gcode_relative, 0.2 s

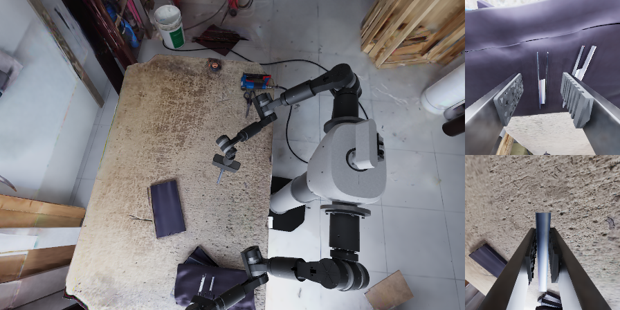R 522 -9 138, 18 5 -98, -97 17 -17, 12. L 480 653 113, -1 -18 -98, 100 -8 0, 43. Camera 419 311 1436, 5 -30 -95, -99 -16 0

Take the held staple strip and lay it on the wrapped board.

T1 G91 G1 X0.0 Y0.0 Z0.0 A0.0 B0.0 C0.0 S0.0
T2 G91 G1 X8.4 Y-8.1 Z1.6 A0.5 B0.0 C0.0 S43.6
